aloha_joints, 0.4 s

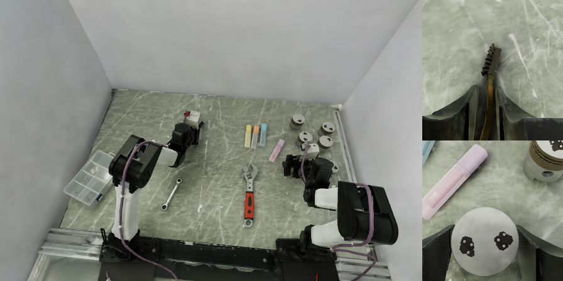R joints -9 86 13 46 -15 -8, 332 -319 27, 90 12 -42, 13 -99 0, 70. L joints -25 125 60 44 -4 -1, 500 91 18, 88 -32 -35, -34 -94 0, 21. Camera -109 26 901, 53 0 -85, -1 -100 0
[-0.430, 2.183, 1.045, 0.765, -0.077, -0.018, 0.24, -0.158, 1.500, 0.225, 0.810, -0.264, -0.131, 0.79]

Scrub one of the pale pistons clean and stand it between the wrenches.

[-0.431, 2.187, 1.038, 0.759, -0.079, -0.012, 0.00, -0.158, 1.500, 0.225, 0.811, -0.261, -0.131, 0.16]
